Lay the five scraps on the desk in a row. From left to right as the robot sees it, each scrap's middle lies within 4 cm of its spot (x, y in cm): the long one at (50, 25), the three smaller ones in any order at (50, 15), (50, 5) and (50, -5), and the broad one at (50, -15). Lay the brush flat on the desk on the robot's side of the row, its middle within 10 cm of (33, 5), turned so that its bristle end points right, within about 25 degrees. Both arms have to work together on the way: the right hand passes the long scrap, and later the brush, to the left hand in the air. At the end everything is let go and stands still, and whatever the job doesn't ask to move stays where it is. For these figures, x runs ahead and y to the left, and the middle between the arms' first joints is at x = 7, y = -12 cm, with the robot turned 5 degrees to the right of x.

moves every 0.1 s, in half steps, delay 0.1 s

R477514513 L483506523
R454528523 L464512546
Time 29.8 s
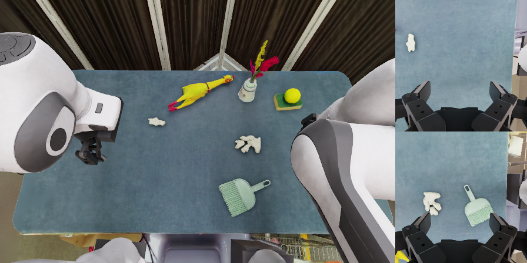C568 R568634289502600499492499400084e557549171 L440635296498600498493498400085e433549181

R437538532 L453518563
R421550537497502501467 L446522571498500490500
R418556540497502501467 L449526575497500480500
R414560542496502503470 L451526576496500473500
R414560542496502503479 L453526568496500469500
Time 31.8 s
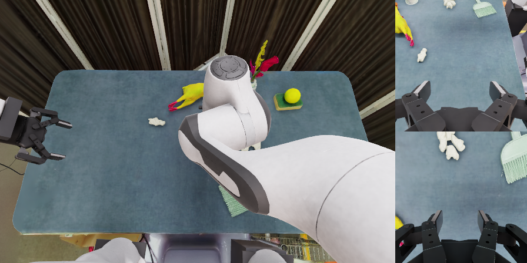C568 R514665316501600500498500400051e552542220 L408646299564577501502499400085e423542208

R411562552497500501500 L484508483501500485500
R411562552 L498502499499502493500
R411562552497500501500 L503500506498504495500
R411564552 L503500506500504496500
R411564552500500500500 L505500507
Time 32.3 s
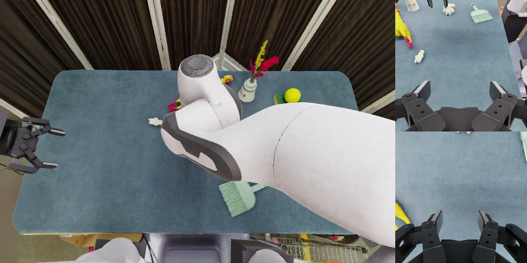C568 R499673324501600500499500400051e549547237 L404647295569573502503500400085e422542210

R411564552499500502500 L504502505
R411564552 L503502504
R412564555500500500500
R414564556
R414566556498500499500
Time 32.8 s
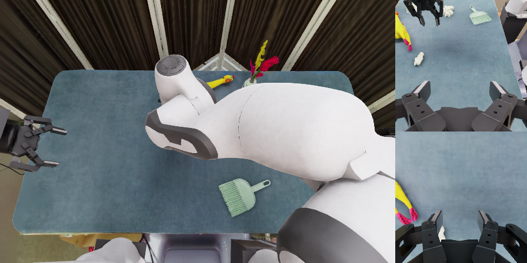C568 R484682331500600500501500400051e544555250 L405648296570572501501500400085e422542212

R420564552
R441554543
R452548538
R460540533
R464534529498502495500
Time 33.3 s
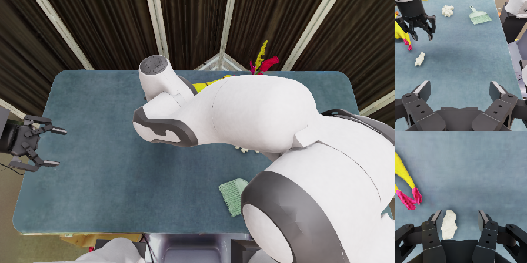C568 R472689337498600500502500400051e538564260 L405648296570572501501500400085e422542213

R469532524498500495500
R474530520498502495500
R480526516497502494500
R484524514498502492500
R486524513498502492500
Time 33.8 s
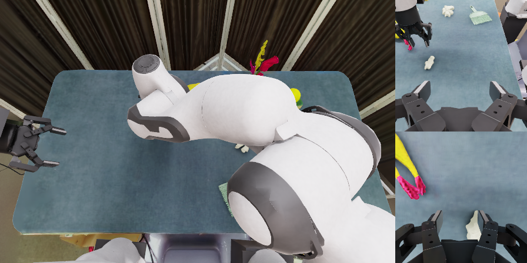C568 R466693341498600500502500400051e535569264 L405648296570572501501500400085e422542213

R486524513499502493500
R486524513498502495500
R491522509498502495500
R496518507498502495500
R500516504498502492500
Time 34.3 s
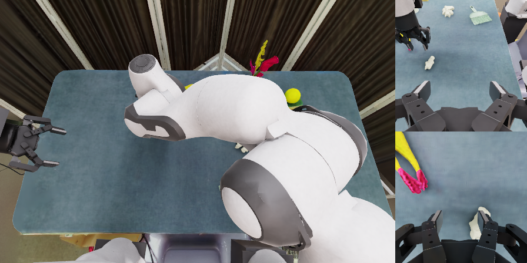C568 R463694342498600500502500400051e533572266 L405647296570571501501500400085e422542212

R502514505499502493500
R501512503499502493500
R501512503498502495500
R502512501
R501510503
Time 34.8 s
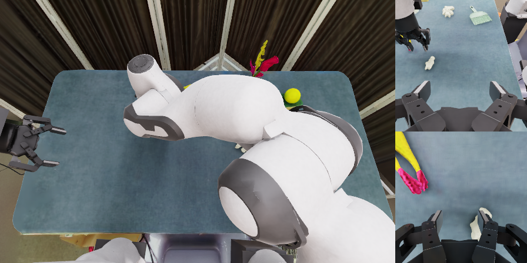C568 R463695343499600500502500400051e532573266 L405647296570571501501500400085e422542212

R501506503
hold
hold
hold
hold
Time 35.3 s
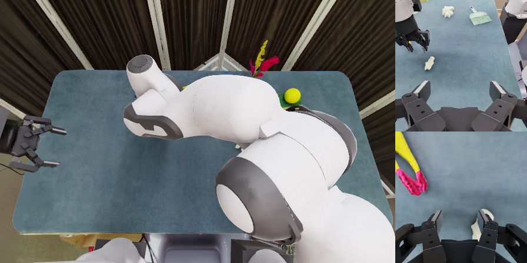C568 R463696343500600500502500400051e532574267 L405647295570571501501500400085e422542212

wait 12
R492492468500512500500
R484486441500524500500
R483484439500524500500
R485498435500530500500
R489512444502536501500
R495520459501532503500
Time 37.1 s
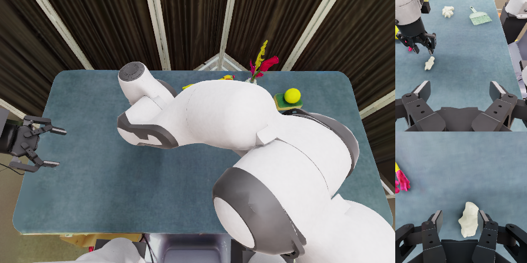C568 R460696335503600499489499401051e530571264 L405647295570571501501500400085e422542212

R497530476502522505500
R499532488502514505500
R500532500503508506500
R498532504503506506500
R493532505502504508500
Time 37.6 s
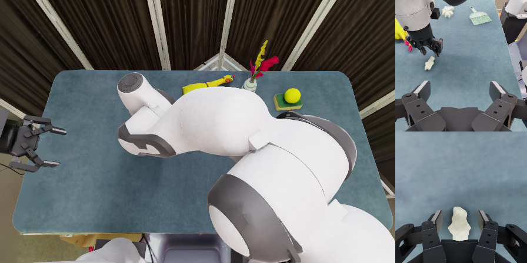C568 R460700330504600499478499402051e528571262 L405647295570571501501500400085e422542212

R491534504501504507500
R488534505502504505500
R488534505502504505500
R487530507503504506500
R486522509503502506500
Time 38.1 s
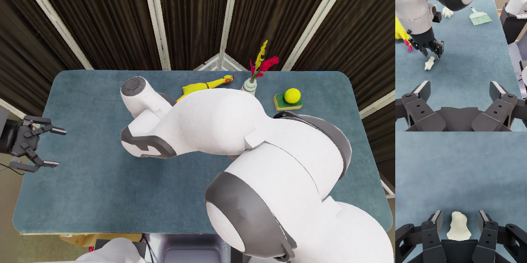C568 R461704330504600498477499403051e528572263 L405647295570571501501500400085e422542212

R488518510503502506500
R488514510503502506500
R488512510503502506500
R488512510502502505500
R492512507
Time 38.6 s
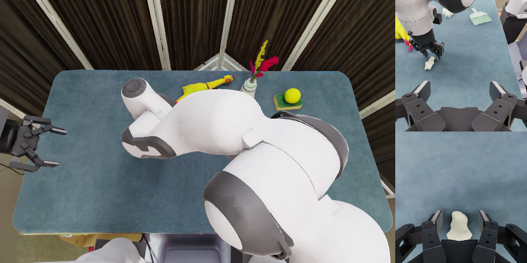C568 R460705330503600499477500403051e527573264 L405647295570571501502500400085e422542212

R494510503
R494504503
R495500502
R496498503
R496496503
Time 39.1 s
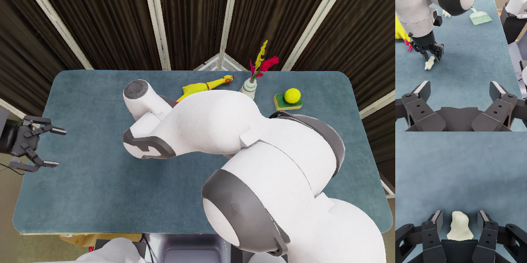C568 R460707330501600499476500403051e527574264 L405647295570571501502500400085e422542212

hold
hold
hold
hold
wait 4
R503500499500498500460
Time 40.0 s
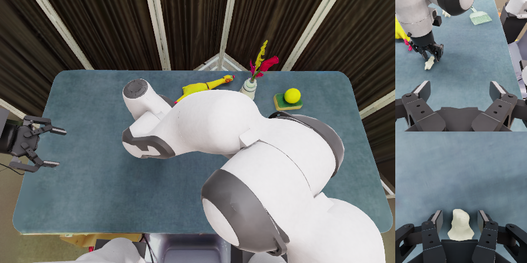C568 R459706331501600500476500403051e527574264 L405647295570571501501500400085e422542212

R503500499500498500460
R503500499500500500460
R503500499500500500461
R501500498500500500470
R501500498500500500479
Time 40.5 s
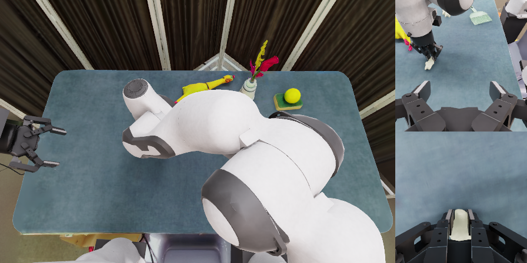C568 R459706331501600500476500403019e527574264 L405647295570571501501500400085e422542212

R501500498500500500481
R501500498500500500481
R501500498500500500481
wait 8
R502470496 L521510516500500500487
R503440495 L542520532500500500487
R503420495 L555526541498500499490
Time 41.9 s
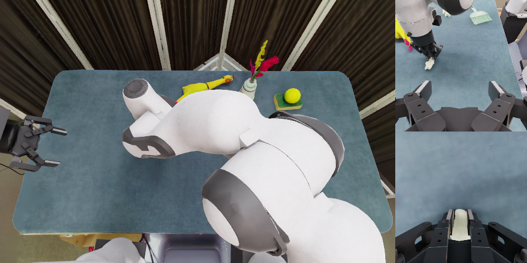C568 R459706331501600500476500403018e527573264 L406648296570572501501500400077e422542212

R508402486498488499490 L568532552
R510394476498478499490 L571536558
R514396469498472499490 L570540560
R522400459498470499490 L569544562
R527404453498468499490 L567546561
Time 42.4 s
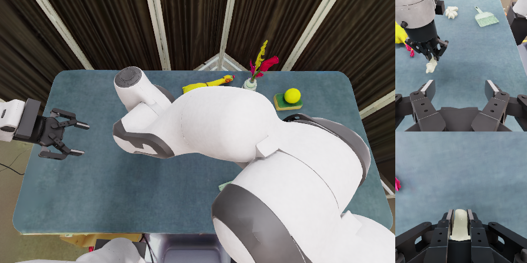C568 R458691330501600500487500401018e530566258 L418652305569572501501500400072e423542217

R531408451498470499490 L565546562
R528432460498478499490 L566548563
R524456472498488499490 L566548563
R521478482 L565548564
R516490486 L565554557
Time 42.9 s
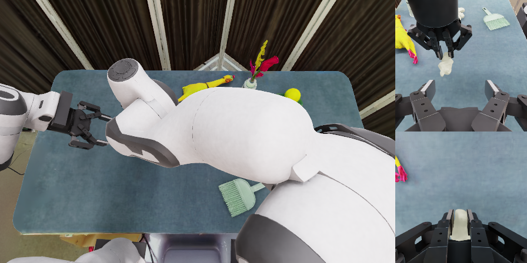C568 R460679325501600500501500400018e534559251 L431658313570572501501500400072e425542225

R514494491 L565560553
R511492492 L560562545
R509490496 L542550536
R506490497 L535548528
R504492497 L528544524
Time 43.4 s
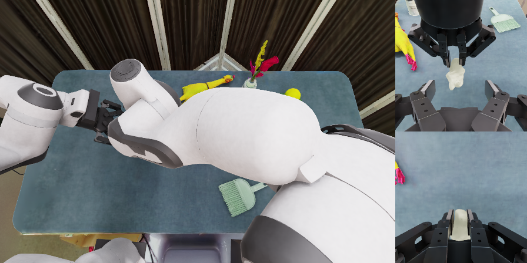C568 R462678324501600499502499400018e535558251 L444667319569572500502498400072e429543235

R501496498 L527540521
L524538519
L523536517
L519534515
L518530514
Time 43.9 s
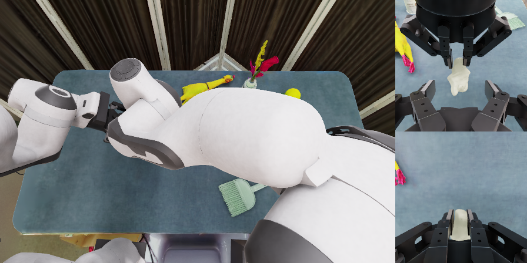C568 R462677323501600499502499400018e536557250 L448672321569572500502498400072e431544239

L516530513
L516528513
L516528513
L512524511
L508520511
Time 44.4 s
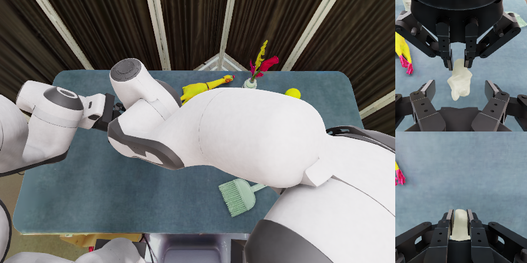C568 R462677323501600499502499400018e536557250 L451675321569572500502498400072e433545242

L506516510
L505514512
L505514512
L504514509
L501510507
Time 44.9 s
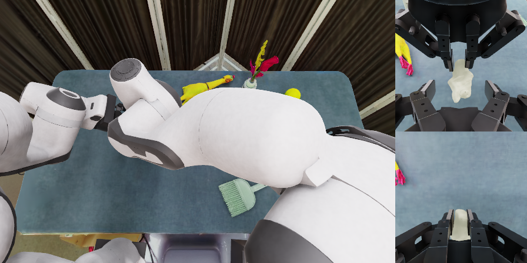C568 R462677323501600499502499400018e536557250 L452676321570572500502499400072e433545243

L498506508
L498500508
L499496506
L499496502
hold
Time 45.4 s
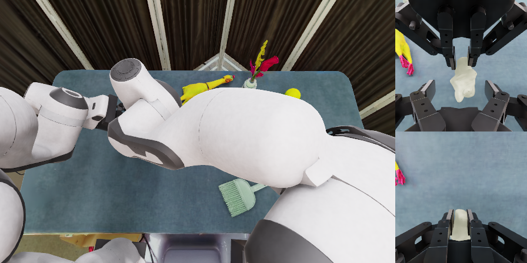C568 R462677323501600499502499400018e536557250 L452678323570572500501499400072e434546245

L499498497
L499498497
L499498497
L502498496
L502498496
L502498496
L502498496
L502498496
L502498496
L502498496
L502498496
hold
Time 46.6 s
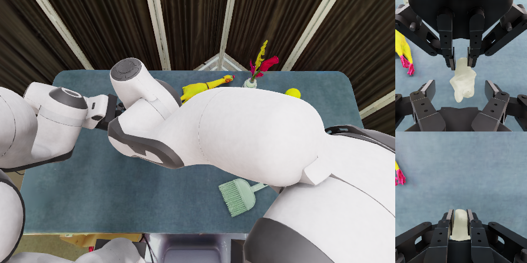C568 R462678324501600499502499400018e536557250 L452677323570572500501499400072e434546245

hold
L501498498500500500460
L499498497500500500460
L499498497500500500460
L501498498500500500460
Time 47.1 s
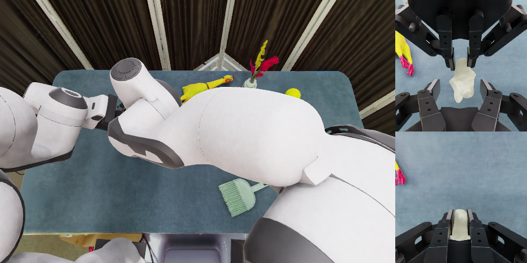C568 R462678324501600499502499400018e536557250 L452677323570571500501499400059e434546245

L500498500500500500460
L500498500500500500461
L499498502502500501468
L499498502502500501468
L499498502502500501468
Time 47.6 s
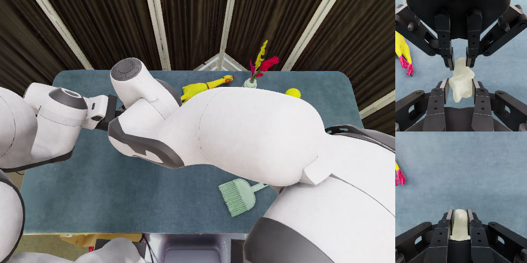C568 R462678324501600499502499400018e536557250 L452677322570571500501499400032e433546245

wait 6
R499498497500500500526
R499496497500500500526
R499494497500500500526
R501492498500500500518
R528474499500500500509 L499506497
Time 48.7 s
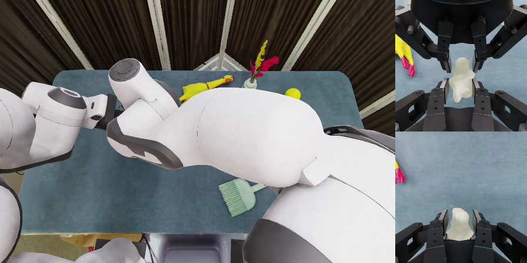C568 R462678323501600499502499400035e536557250 L452676323570571501501500400032e433546244

R555456500 L497508496
R572444497 L499508497
R597448484 L474508498
R614460470499498497500 L449508498
R621472456499496497500 L425510496
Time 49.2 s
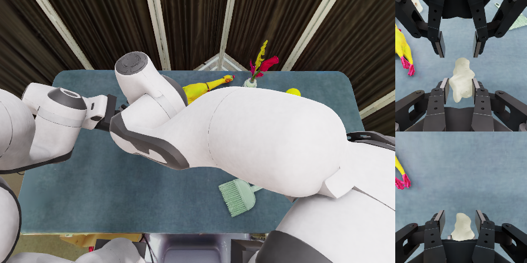C568 R467672324500600499502499400044e539554247 L451677322570571501501500400032e433546244

R597482459 L434508496
R594494455500494500500 L428512495
R592504454499490502500 L423514495496502495490
R599514451499488502500 L412516494496504495490
R583510463501492503500 L428514498496504495490
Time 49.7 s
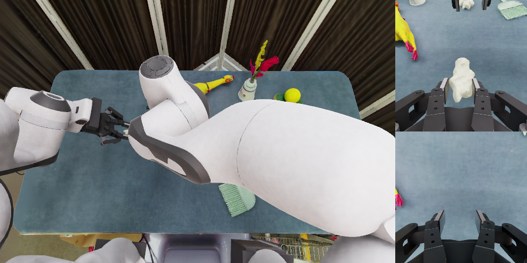C568 R482671317501600496506496400044e544549238 L439678321568573504503502400032e431546245

R586512462503492504500 L426516499494504494490
R588512458503492504500 L424518498494504494490
R598516452501490503500 L413522497493506496490
R582510462504492502500 L429518496495504497490
R584510461504492502500 L425520496496504495490
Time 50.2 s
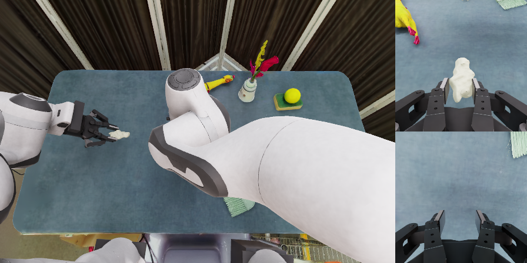C568 R495676311500600493512493401044e547546232 L425681320568573504503502400032e428548250

R586512458503490504500 L423522495496504495490
R596516452501488503500 L412526494494506494490
R582510462504492502500 L429522494494506494490
R584512461504492502500 L432538496494504494490
R585512459504490502500 L438552497494504494490
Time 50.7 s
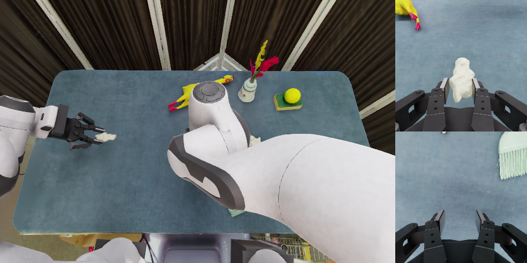C568 R507679304500600491518491402044e550544227 L412684319568573504503502400032e424552256

R595516453502490501500 L437566496494504494490
R579512463502492501500 L451554499494504494490
R582514462502492501500 L465566502497504494490
R585514459504490502500 L480576508497502494490
R595518453504490502500 L488590510498502492490
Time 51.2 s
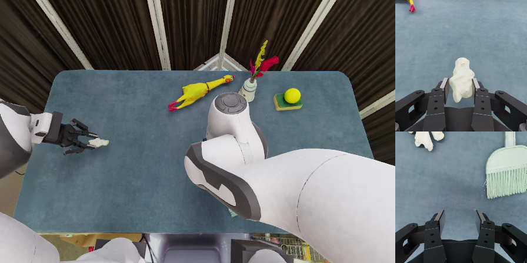C568 R519683297500599489524489404044e552543222 L403694316568574502502500400032e421558265

R579512463504492502500 L490574510497502494490
R581514459502492501500 L488552510
R582514457502490501500 L489530512
R592518451502490501500 L490512515
R577514462504492502500 L491506513
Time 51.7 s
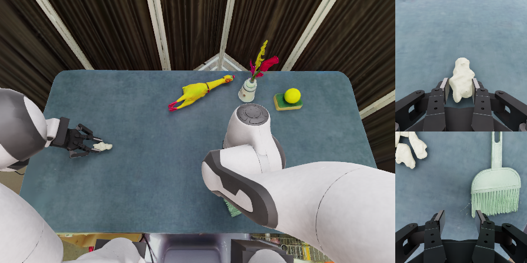C568 R531687291500599486530487406044e554542219 L403704316569573500501499400032e420565272

R581514459504492502500 L494504508
R582516457502490501500 L499504502
R588518454503490499500
R575514461503492499500
R572512463505494498500
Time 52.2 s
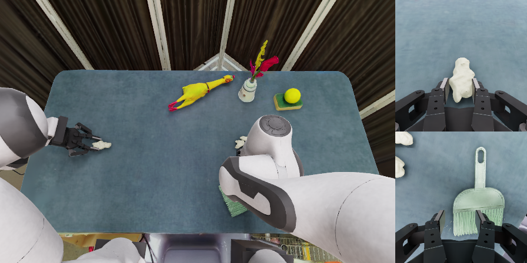C568 R544691284500599484535485408044e556541217 L401704318570572500501499400032e419566273

R564510469505494498500
R559508470505494498500
R555506473505494498500
R549504476505496498500
R543504480505496496500
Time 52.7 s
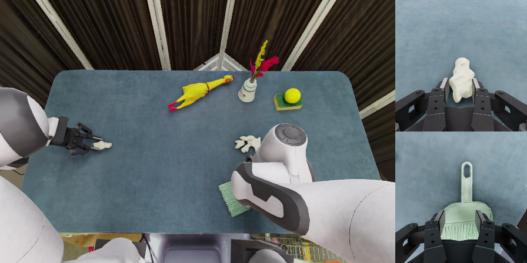C568 R552693280499599484537485408044e558541216 L402705318570571500501499400032e418567274

R540502480505496496500
R537502481504496497500
R537502481505498498500
R537502481505498498500
R532502483505498498500
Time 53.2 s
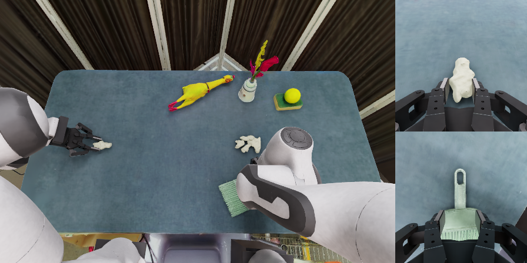C568 R555694278500599483538485409044e559541216 L402705318570571500501499400032e418567274

R525500486505496498500
R522498489506496497500
R521498491506498497500
R519498490505498498500
R519498490
